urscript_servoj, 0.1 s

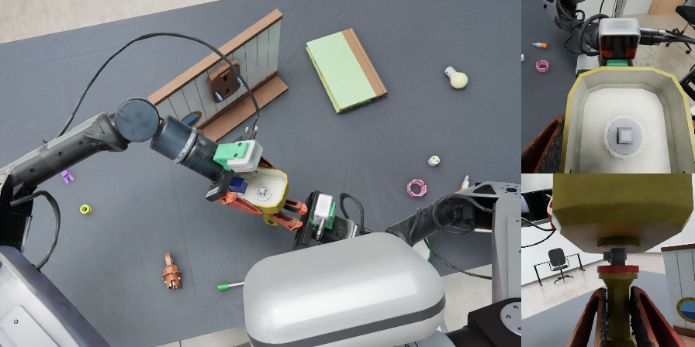R joints -6 142 -32 -143 -47 96, 295 15 289, 57 79 23, 82 -53 -21, 14. L joints -45 146 -73 -58 60 58, 317 26 346, -55 -69 -47, -83 53 19, 72. Camera 164 69 1029, 26 -7 -96, -25 -97 0
servoj([-0.1090, 2.4713, -0.5661, -2.5019, -0.8261, 1.6704]) # right
rq_move(215) # right
servoj([-0.7809, 2.5399, -1.2734, -1.0200, 1.0542, 1.0193]) # left
rq_move(50) # left

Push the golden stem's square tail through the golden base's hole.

rq_move(255) # right
servoj([-0.7689, 2.5376, -1.2625, -1.0059, 1.0437, 1.0084]) # left
rq_move(107) # left
